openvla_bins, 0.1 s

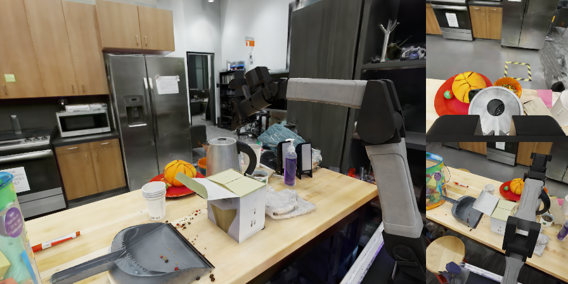R 81 -52 787, -54 26 80, 78 -20 59, 6. Camera 449, -4 -96 -27

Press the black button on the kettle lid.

126 129 130 129 128 129 26
